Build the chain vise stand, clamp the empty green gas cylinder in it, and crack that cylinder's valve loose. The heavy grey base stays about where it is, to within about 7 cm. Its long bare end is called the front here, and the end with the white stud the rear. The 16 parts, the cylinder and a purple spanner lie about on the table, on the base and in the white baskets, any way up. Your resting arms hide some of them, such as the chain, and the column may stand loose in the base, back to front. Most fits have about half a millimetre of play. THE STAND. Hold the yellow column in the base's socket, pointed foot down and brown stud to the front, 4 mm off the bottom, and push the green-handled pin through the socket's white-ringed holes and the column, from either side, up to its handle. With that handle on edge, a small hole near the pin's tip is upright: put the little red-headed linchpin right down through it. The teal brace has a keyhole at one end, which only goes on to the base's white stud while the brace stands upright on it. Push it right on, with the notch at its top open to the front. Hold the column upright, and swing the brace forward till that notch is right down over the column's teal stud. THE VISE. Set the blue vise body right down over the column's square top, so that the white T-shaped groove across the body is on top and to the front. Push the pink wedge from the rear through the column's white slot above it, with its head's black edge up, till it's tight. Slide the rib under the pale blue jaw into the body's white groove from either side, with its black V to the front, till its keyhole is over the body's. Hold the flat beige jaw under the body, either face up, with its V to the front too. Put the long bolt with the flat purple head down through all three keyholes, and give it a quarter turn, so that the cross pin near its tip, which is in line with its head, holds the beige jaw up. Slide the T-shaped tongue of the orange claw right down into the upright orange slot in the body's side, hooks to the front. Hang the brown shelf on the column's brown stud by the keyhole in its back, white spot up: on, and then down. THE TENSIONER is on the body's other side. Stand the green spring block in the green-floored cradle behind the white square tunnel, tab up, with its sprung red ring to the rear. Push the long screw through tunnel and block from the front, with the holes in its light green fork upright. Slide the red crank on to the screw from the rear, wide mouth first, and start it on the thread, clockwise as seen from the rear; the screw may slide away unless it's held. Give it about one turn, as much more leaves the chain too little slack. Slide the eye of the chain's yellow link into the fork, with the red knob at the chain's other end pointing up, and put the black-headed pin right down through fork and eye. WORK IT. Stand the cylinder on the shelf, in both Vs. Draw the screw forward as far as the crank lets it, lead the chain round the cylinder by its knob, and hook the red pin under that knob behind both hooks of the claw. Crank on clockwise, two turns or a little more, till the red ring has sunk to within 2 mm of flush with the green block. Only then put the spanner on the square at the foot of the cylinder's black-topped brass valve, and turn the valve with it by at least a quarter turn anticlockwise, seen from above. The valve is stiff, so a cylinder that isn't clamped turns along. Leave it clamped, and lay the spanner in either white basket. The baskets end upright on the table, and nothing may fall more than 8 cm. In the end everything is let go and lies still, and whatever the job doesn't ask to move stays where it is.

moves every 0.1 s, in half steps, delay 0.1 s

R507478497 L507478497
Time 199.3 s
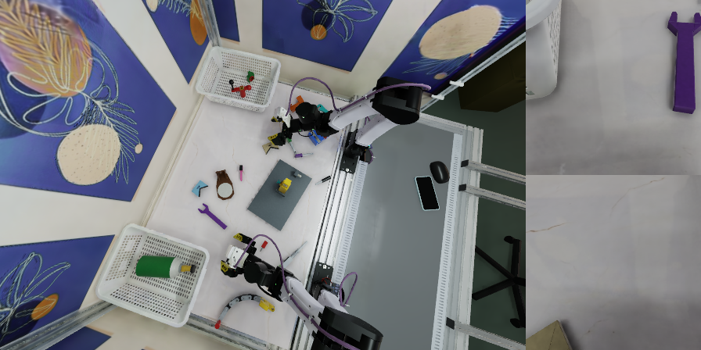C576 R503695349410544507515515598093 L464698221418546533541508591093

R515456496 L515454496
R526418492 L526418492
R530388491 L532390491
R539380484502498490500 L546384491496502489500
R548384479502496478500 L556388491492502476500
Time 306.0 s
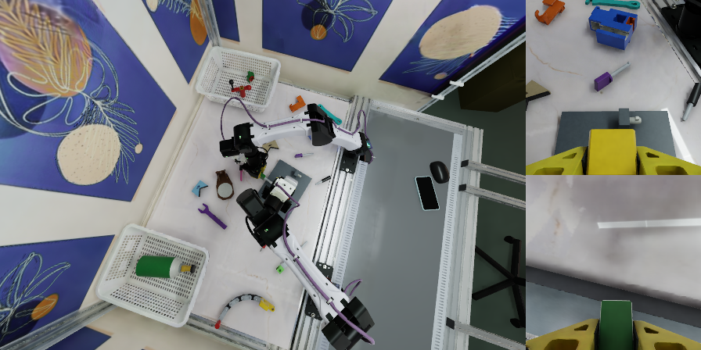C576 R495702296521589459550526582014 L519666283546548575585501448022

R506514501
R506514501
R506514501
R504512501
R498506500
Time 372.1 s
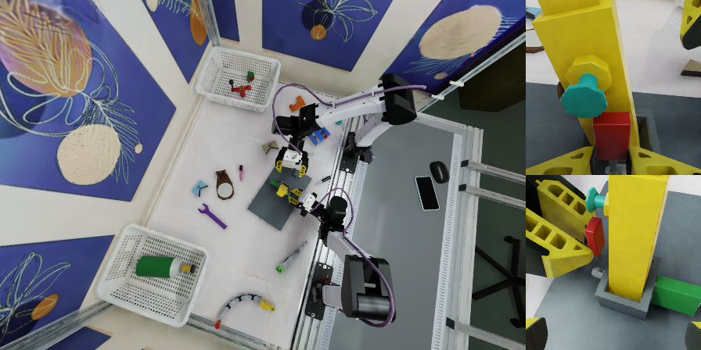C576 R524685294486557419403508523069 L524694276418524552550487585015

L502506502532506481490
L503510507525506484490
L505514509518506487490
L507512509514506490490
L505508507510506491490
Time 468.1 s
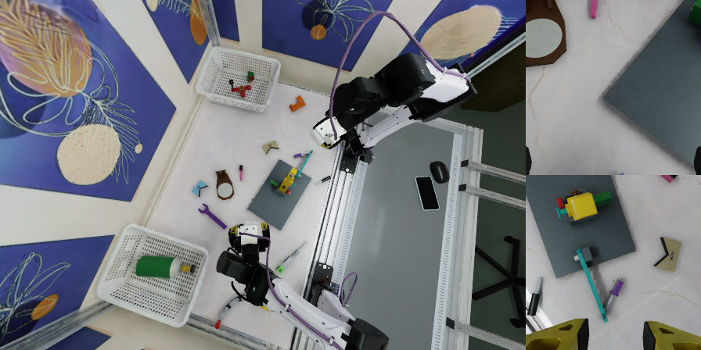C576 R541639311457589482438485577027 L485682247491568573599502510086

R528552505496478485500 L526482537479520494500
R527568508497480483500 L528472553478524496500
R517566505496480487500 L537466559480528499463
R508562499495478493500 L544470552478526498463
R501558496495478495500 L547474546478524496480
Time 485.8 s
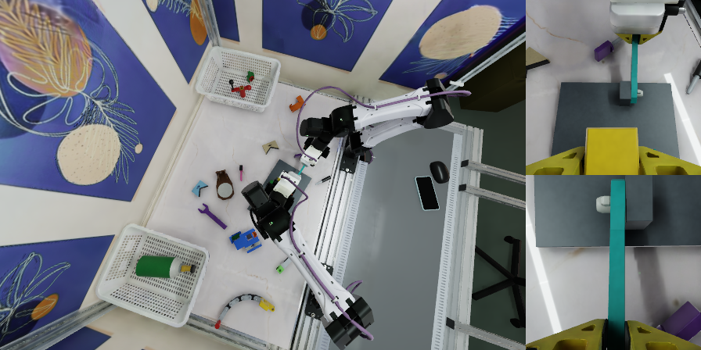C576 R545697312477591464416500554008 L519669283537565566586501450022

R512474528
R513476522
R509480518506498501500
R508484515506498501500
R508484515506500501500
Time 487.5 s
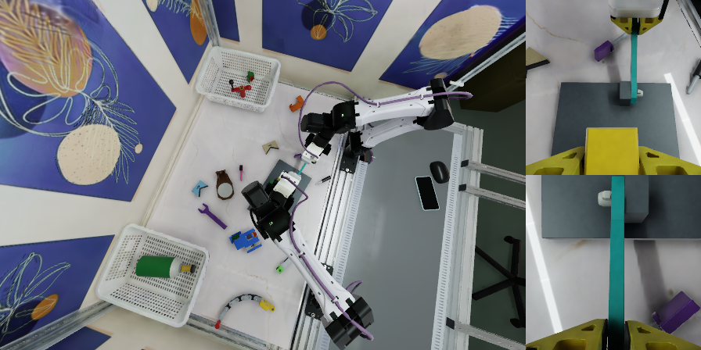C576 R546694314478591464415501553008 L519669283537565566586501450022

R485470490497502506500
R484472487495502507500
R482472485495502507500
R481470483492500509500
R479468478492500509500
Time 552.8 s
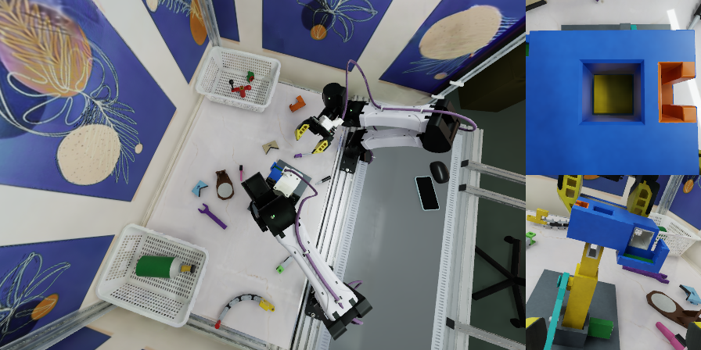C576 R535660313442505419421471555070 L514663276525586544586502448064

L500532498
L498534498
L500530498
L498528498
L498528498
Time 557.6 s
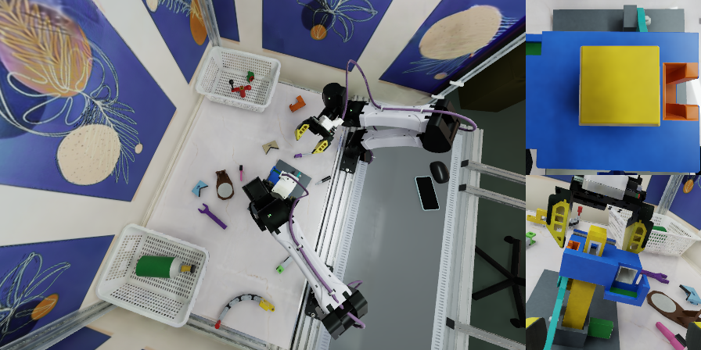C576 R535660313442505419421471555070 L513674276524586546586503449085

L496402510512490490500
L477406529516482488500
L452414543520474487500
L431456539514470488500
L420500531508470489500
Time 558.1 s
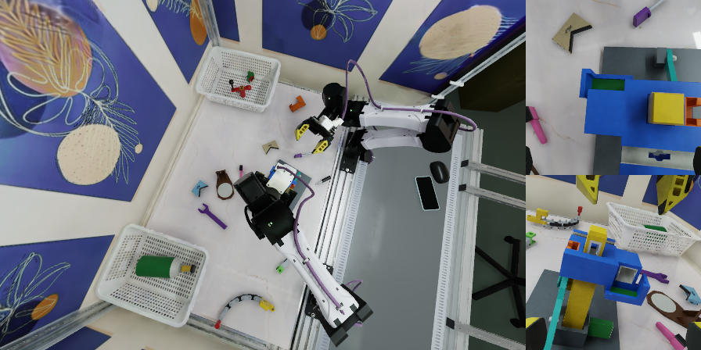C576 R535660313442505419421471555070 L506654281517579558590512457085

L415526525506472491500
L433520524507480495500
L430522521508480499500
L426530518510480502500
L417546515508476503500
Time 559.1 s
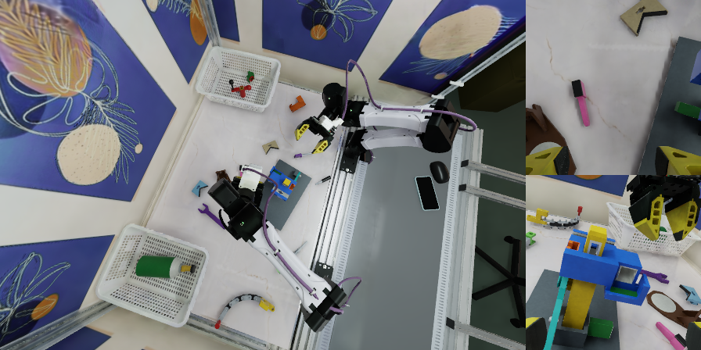C576 R535660313442505419421471555070 L485666284505576565598510481043

L445572513505478497494
L450574518507480495500
L450588522509478493500
L454572519507482495500
L460570520509482495500
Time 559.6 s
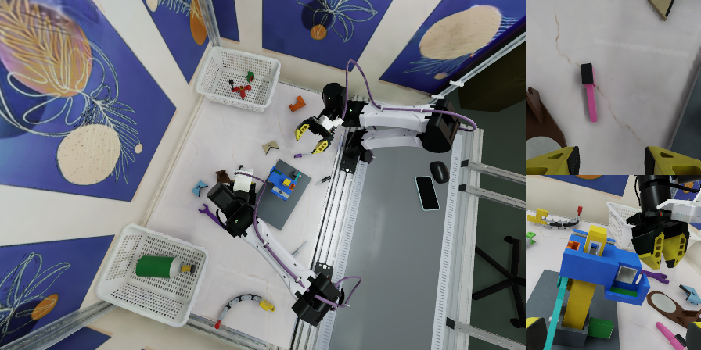C576 R535660313442505419421471555070 L479681285502575566599505491034

L464558524511484498500
L468560523511486498500
L470560523509488495500
L475548518507490497500
L479538517507492497500
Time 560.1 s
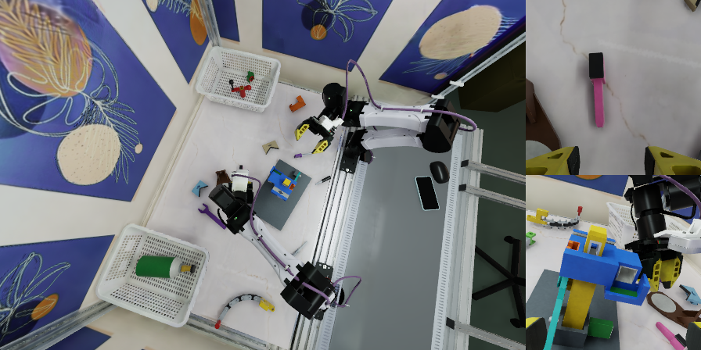C576 R535660313442505419421471555070 L476691287499573568600503498034

L484532514507492497500
L486534514507494497500
L488538510505494497500
L488538510505494497500
L490536511505494495500
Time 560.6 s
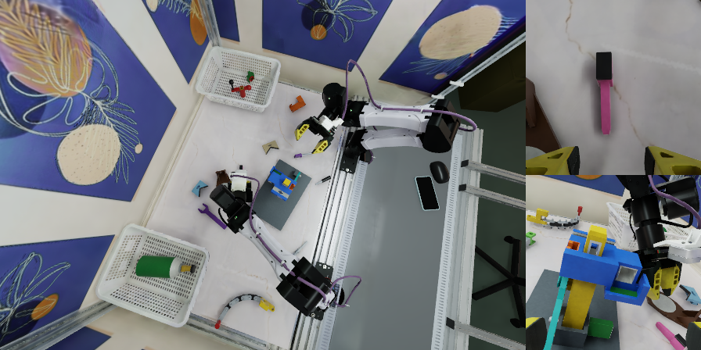C576 R535660313442505419421471555070 L474695288497572570600503501034

L490534513505494497500
L490530511505496497500
L492526509
L492522509
L495518507
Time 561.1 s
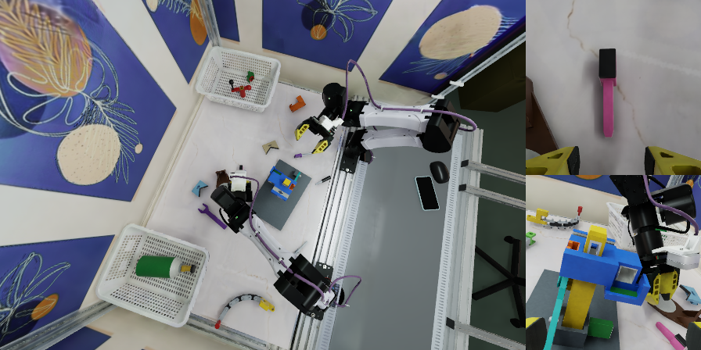C576 R535660313442505419421471555070 L474698289496571571600503503034

L495520505
L497520506
L497518504
L499510504
hold
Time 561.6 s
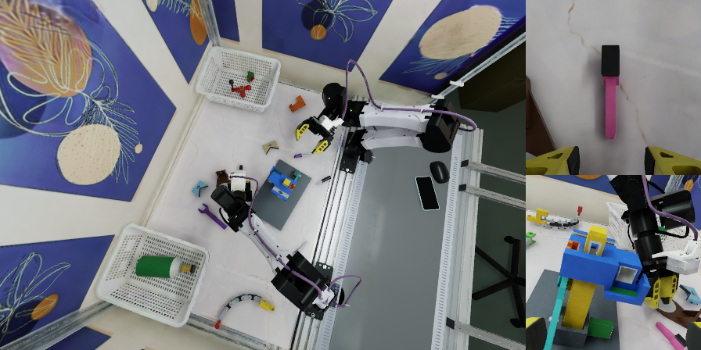C576 R535660313442505419421471555070 L473700290496571571600502504034

L500496502
hold
hold
hold
hold
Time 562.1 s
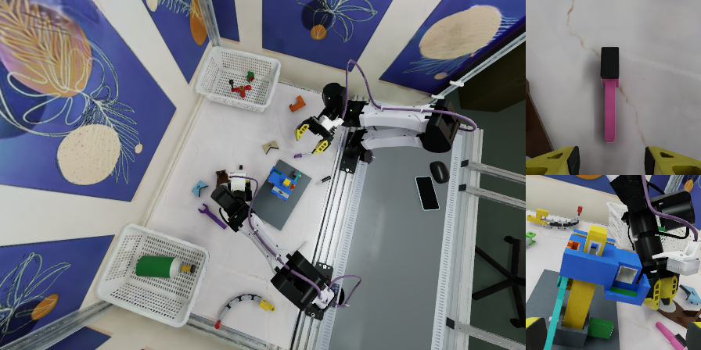C576 R535660313442505419421471555070 L473700290496570571600502504034

L498510510
L496522522
L495532532
L494528536
L491512541
L489494541505500507500
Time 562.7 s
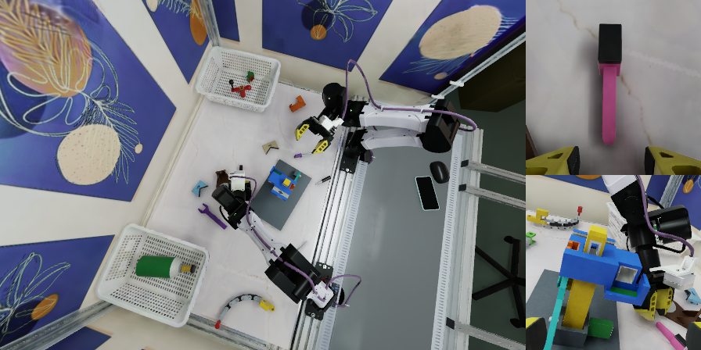C576 R535660313442505419421471555070 L473708291499572570600498504034

L488488539505500509500
L489492533503500509500
L491496529501500506500
L493500529501498506500
L492502527501498506500
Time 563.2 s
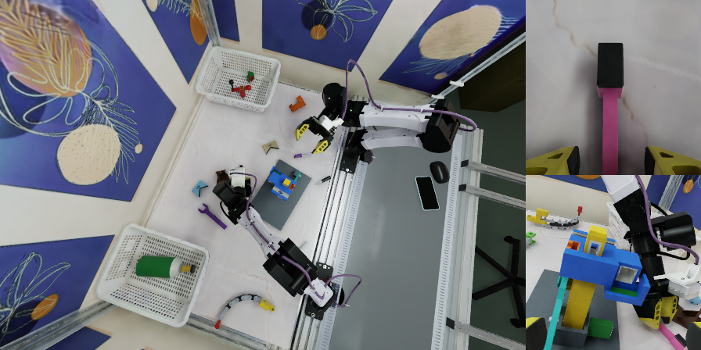C576 R535660313442505419421471555070 L473710295499570571600498503034

L492498525501498506500
L491496521501498506500
L491496515499498506500
L494496513499498506500
L494496513499498506500
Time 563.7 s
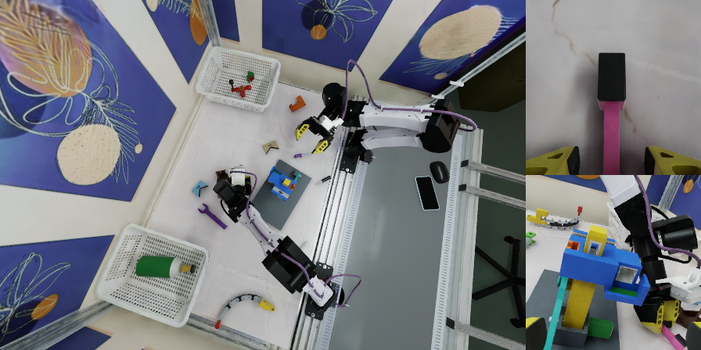C576 R535660313442505419421471555070 L472710297498570572600499504034

L494496513497498506500
L494496511497498506500
L495496505
L496498499
L497500495
L499500496
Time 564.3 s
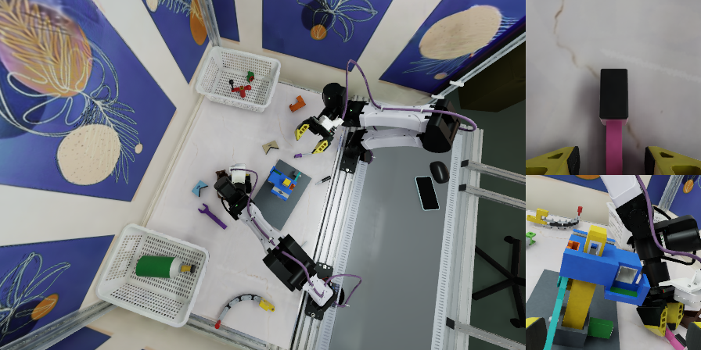C576 R535660313442505419421471555070 L472710299496570571600501504034

hold
hold
hold
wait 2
L500498498500500500466
L500498498500500500466
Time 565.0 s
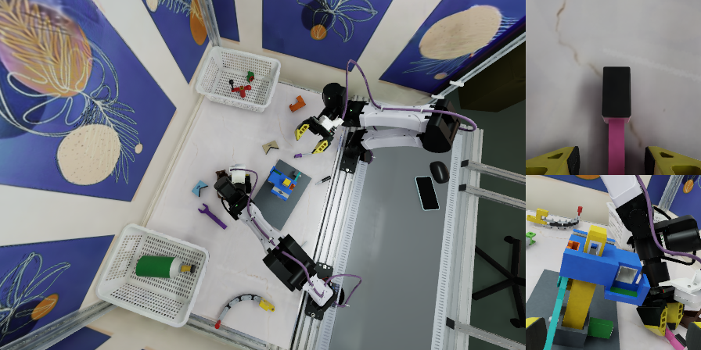C576 R535660313442505419421471555070 L472710299496570571600501504024

L500498498500500500487
L500498500500500500494
L500498500500502500494
L502498500500502500494
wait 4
R479488503502498498500 L499476496500500498494
R461478506502496498500 L495452493500498498494
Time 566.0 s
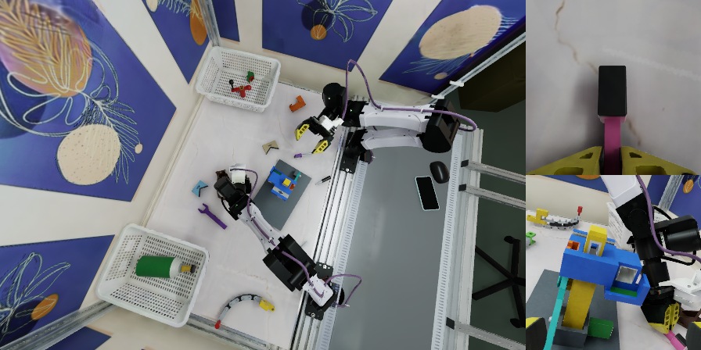C576 R534660314442505419422471555070 L472710299496571571600501504007

R436468508505492495500 L480442476497488495494
R422474504506490491500 L466434460497480493494
R431484501506492491500 L457432454497478495494
R432496493506492489500 L449426443498474498494
R431506489508490487500 L449422439496474497494
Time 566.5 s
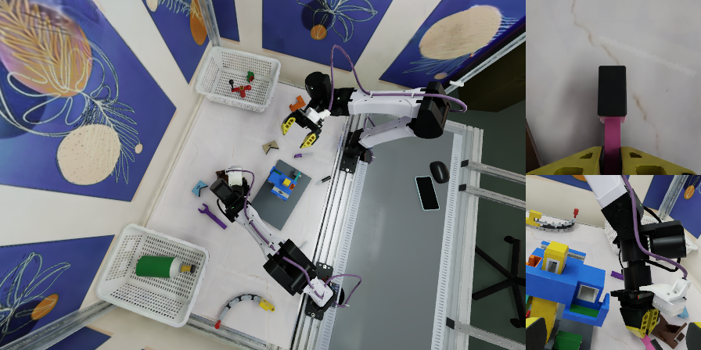C576 R521652315447508416419468549070 L469707294497574567599495510007

R425508488508488487500 L457426438496476497494
R424516483508486487475 L466418434496480499494
R429524478508486487475 L475412429496484501494
R429528474509484485487 L481408428495488503494
R430534470510484485500 L495404432496500510494
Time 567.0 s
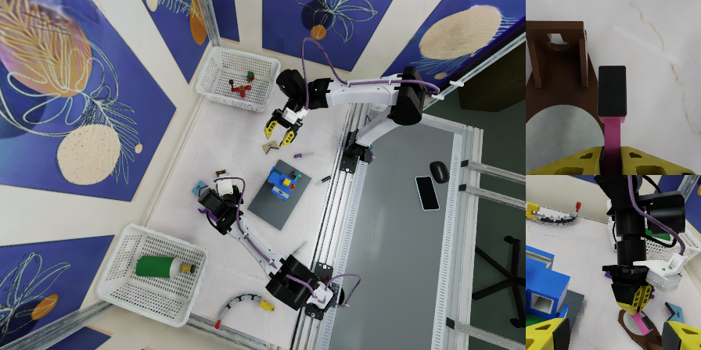C576 R505650312455514412414468539046 L463697282492577563597492522007

R432536469510482485500 L508402437497512516494
R441542466510482485500 L520408442497520520494
R446552461511480484500 L531412446496526524494
R451560455511480484500 L539418450494532525494
R464556458509482483500 L537436457494530523494
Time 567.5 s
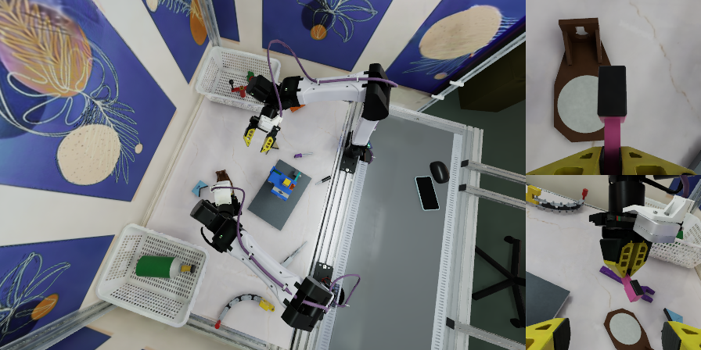C576 R488654307465522409409467526046 L464682272489578561599500517007

R477556452507486483500 L543442460492532525494
R486550447505490485500 L547444461491534529494
R494538461502494488500 L553446488496534534494
R496528475500496490500 L556448517502534535494
R495522493497500491500 L541466523504524527494
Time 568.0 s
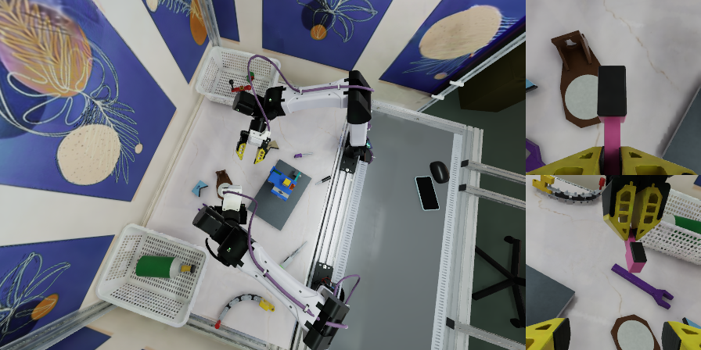C576 R484660298474528407406469517046 L471670267489578562599516498007

R494522499497500491500 L532482542511520518494
R494522499497500491500 L515490543516514515494
R496522499498500489500 L508486548520510513494
R498518500497500491500 L508482550522510512494
R500508500 L512480549521510509494
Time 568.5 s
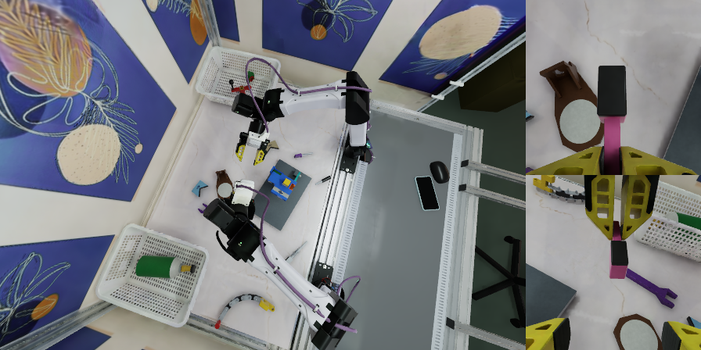C576 R483662297475528407406471517046 L476669273489575565597523489007

L511482542521510506494
L512484536520508503494
L513488534518506501494
L515492533516506499494
L515490535518508499494
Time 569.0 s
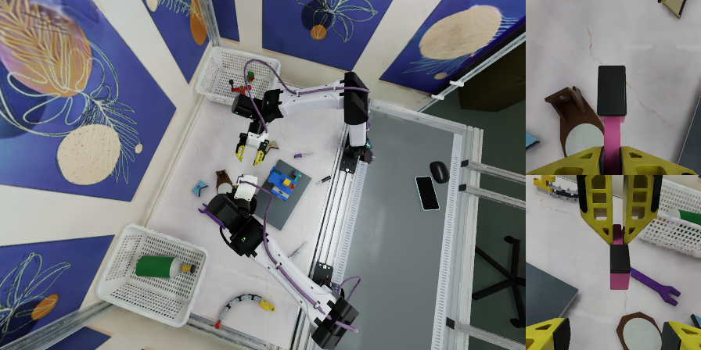C576 R483663297475528407405473517046 L478667278490571570595527487008

L513494533516508499494
L512496526514506498494
L511498522512504498494
L509502518511504498494
L508502515508504499494
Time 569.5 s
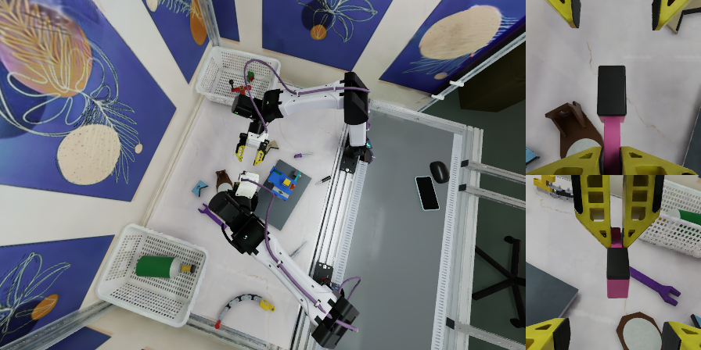C576 R483663297475528407405473517046 L479666281491568573595527486008

L506500515508504499494
L506500515508504499494
L506500513508502499494
L505500509
L501498504
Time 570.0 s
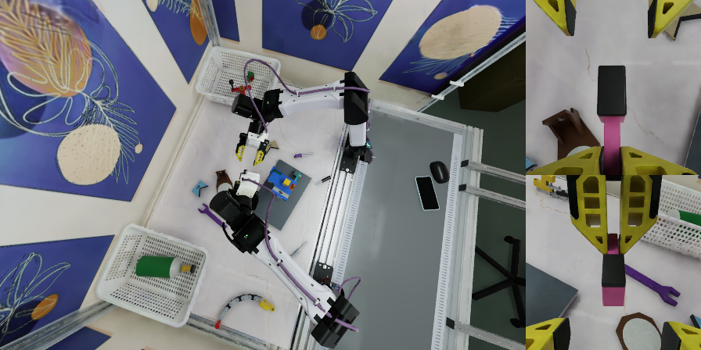C576 R483663297475528407405473517046 L480667282492566575595527486008

L498494502
L498494500
L498496498
hold
hold
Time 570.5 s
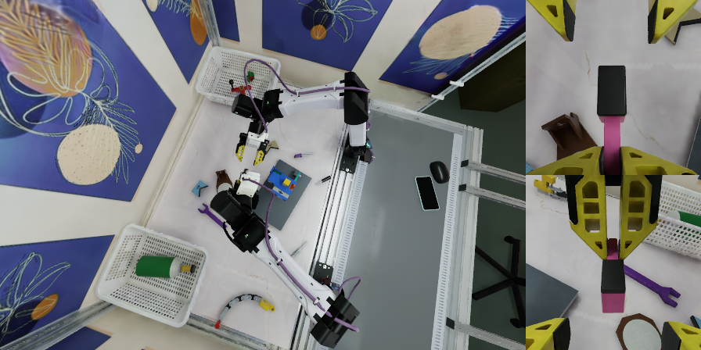C576 R483663297475528407405473517046 L480667283493565576595527486008

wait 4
R496506485
R492512474500498498500
R493514470
R491518468500496500500
R488518474
R487520478
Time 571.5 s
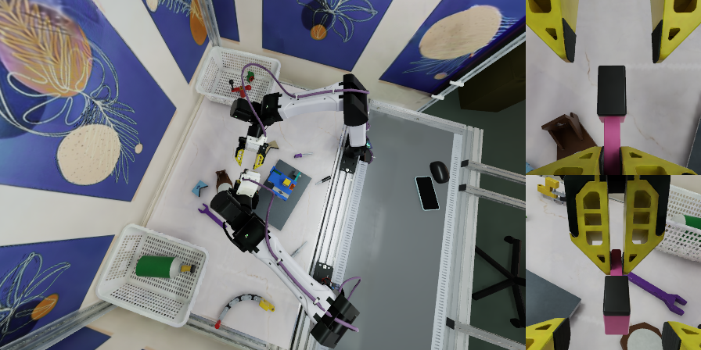C576 R483663294477527406405474516046 L480667283493565576595527486008

R491518482
R491518482
R493522483
R493526481
R495526481
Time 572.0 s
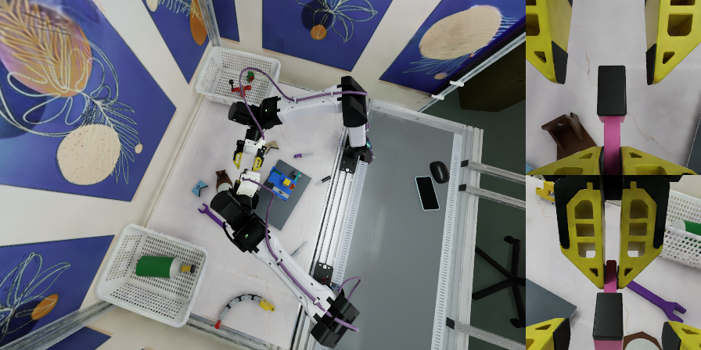C576 R482663291478526406405473515046 L480667283493565576595527486008

R494526487
R495524493
R494524497504504499500
R496524499504504499500
R496526497505504497500
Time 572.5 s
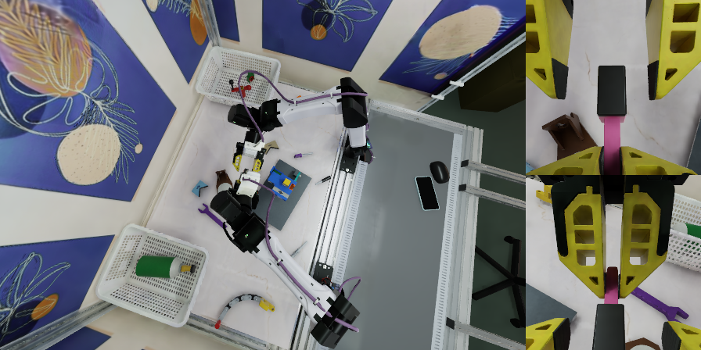C576 R481663289478525406405474515046 L480666283492564576595528486008

R496526497505504497500
R496522497
R496514499
R496508499
hold
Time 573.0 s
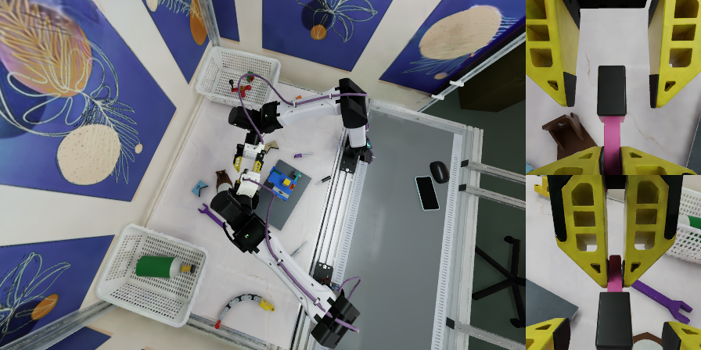C576 R481666289477527406405475516046 L480666283492565576595528486008

hold
hold
R502500500500500500460
R502500500500500500460
R502500500500500500475
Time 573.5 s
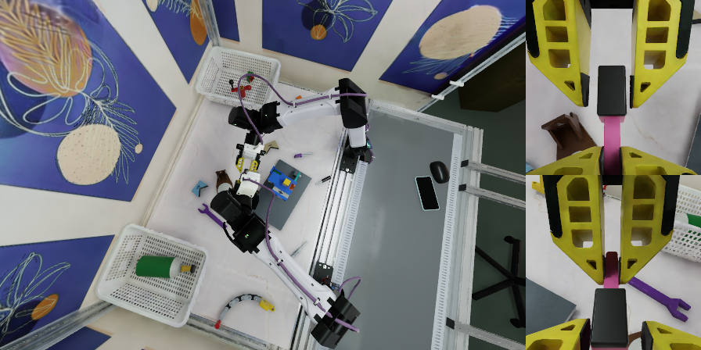C576 R481666289477527407405475516019 L480666283492565576595527486008

R500498502500500500487
R500498502500500502487
R500498502500500500487
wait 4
L502500502500502500522
L502500500500502500522
L502500500500502500517
hold
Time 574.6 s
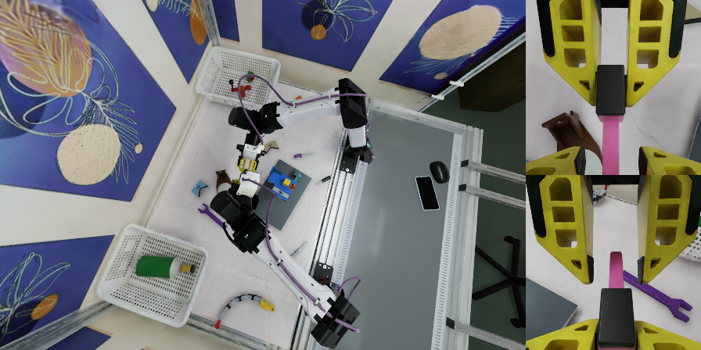C576 R481666288477527407405475516013 L480666283492565576595527486028

hold
hold
L502490490
L502480478
L503470470
L500464462
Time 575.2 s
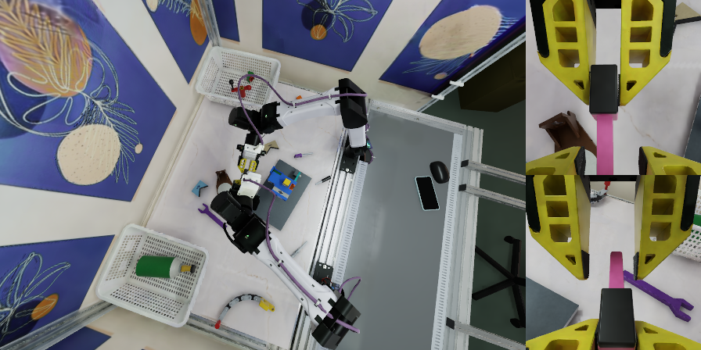C576 R481666288477528407404475516013 L481666282494565576595527485028

R498496500 L499464459
R498496500 L499466459
L500476474
L498486486
L497490493
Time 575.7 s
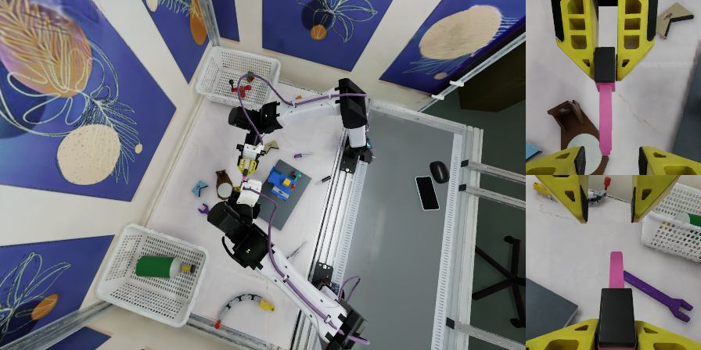C576 R481666288477528407404475516013 L481660275493565576595527485028

L494490497
L494490499
L492488499
L492488499
L492490499
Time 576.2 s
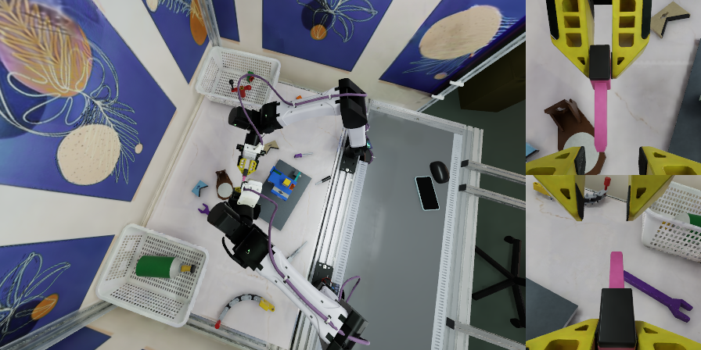C576 R481666288477527407404475516013 L482660275494565575595527485028

L496494501
hold
hold
hold
R519490509498504498490 L514478502504492503540
R537478520499508496490 L530456501505486505540
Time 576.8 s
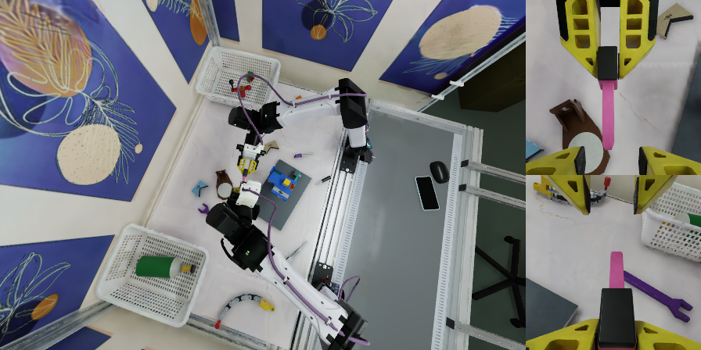C576 R481666288477527407404475516013 L481659275493565576595527485038

R564470529497514491490 L547438500511478510523
R581450538497518493490 L557438501513470510500
R575436539498518500490 L546454501513468508500
R573440534497518504490 L532474505513462508500
R578460531498520500490 L523488506513456508500
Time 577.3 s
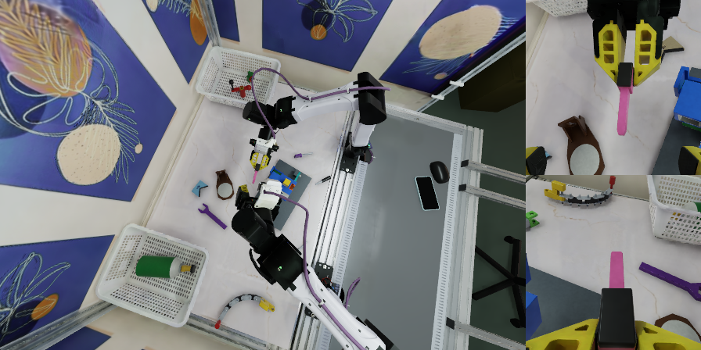C576 R493663294473528408404483523013 L493645274484557580594534495070

R587478528497520493490 L525492506515454509500
R587482528497522495490 L525488506518452511500
R585484526496522497490 L520486503520450513500
R585492524497522495490 L518488503522448514500
R584498522497522495490 L522496500524444516500
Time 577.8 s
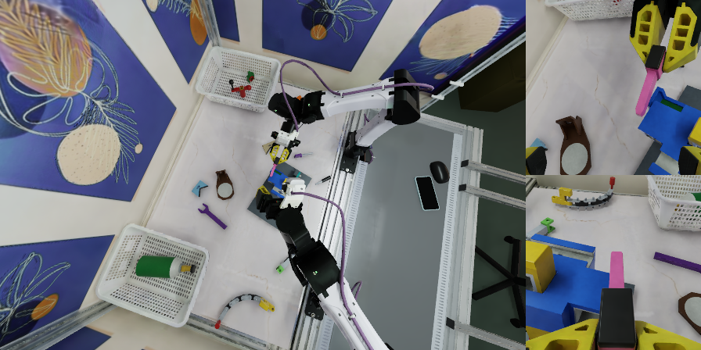C576 R512662299464528411407492536013 L508643275467551580591538513070

R582506519497522495490 L527504496528440517500
R566508515496520497490 L515504494526444516500
R562516508496518497490 L511508492530442517500
R560524506496520497490 L513512492534438518500
R552524504498518498490 L512512488532442515500
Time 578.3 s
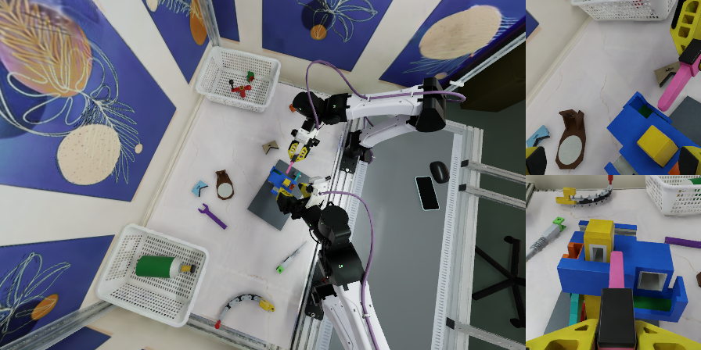C576 R526664301457528414411498545013 L519647276450542576584544531070

R524512492500514500490 L516518490532444513500
R493500481501510504490 L510524489534442514500
R480502472501508504490 L515544492532442513500
R485500479501506506490 L522560491528448513500
R487496492501508508490 L512554486529450511500
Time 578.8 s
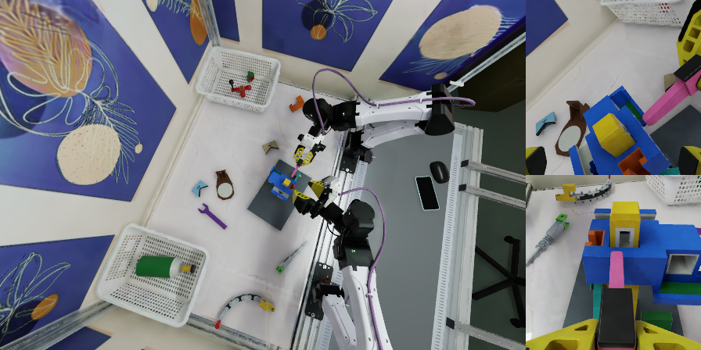C576 R530667298454529416413502549013 L530655277434530569573547550070

R491498503501508508490 L503540480529454509500
R496500501501506506490 L501532480527460508500
R500500500501504506490 L497524479523466506500
R500500500501504506490 L498526477519470505500
R500498500501504506490 L498526475517474505500
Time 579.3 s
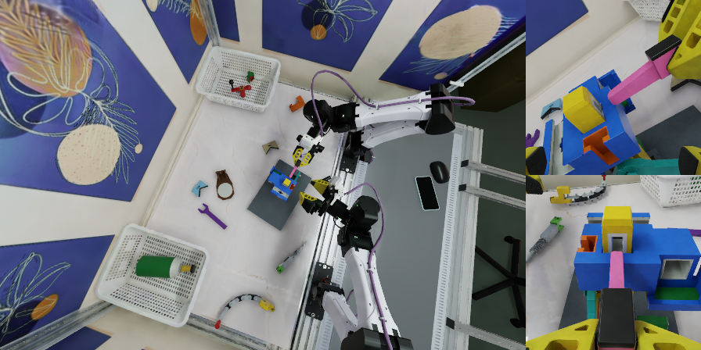C576 R528667298452528417414502551013 L534662278423521560563545564070

R500494500501502506490 L498530473513476506500
R500494500 L500532474511478506500
R500496500 L500530476509478506500
L500530476509480506500
L500532476507480507500
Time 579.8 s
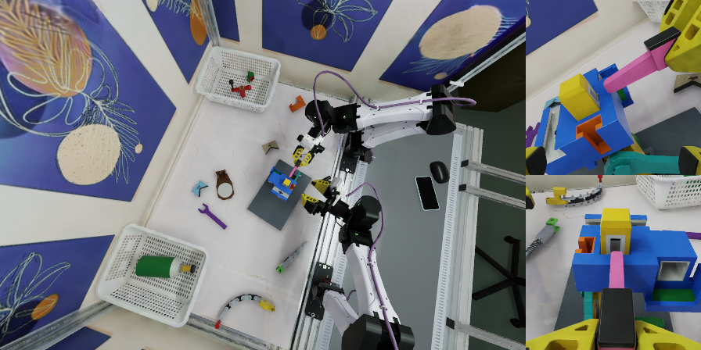C576 R528667298450527418415499552013 L536665277420518557559542569070

L496528475507480507500
L494524475505482505500
L492518474505484505500
L492518474505484505500
L494518475503486505500
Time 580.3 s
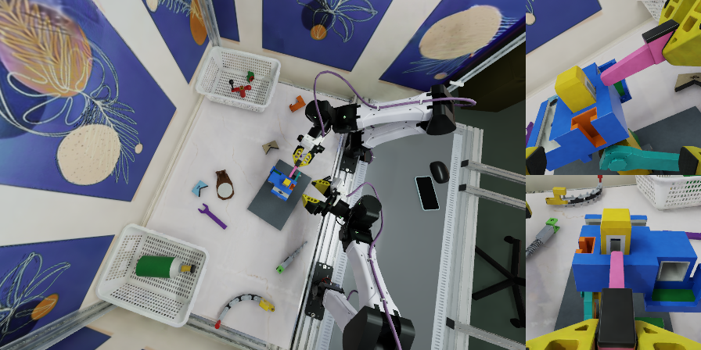C576 R528667298450527418415499552013 L536667277419516556557541571070

L494518477503486505500
L493516479501488504500
L492508485503490505500
L494500489504492503500
L497498495
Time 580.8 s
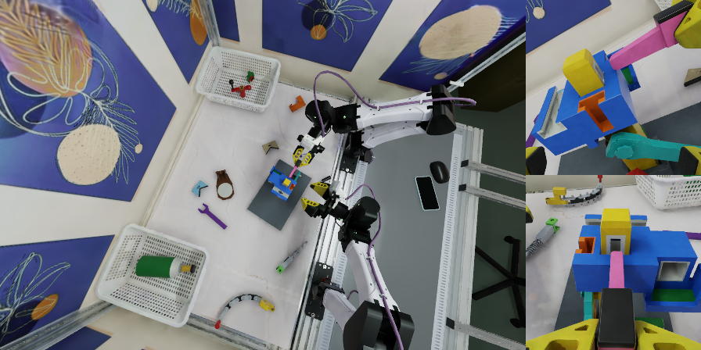C576 R528667298450527418415499552013 L536669275416514552553542574070

hold
hold
hold
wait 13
R497500493
R496502489
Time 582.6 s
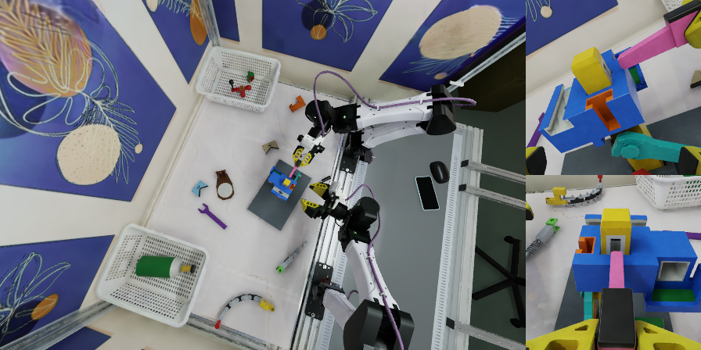C576 R528667298450527418415499552013 L535669274415513550551541576070

R492502487
R489502494
R486498500502506502490
R485496504501506504490
R485496506501506504490
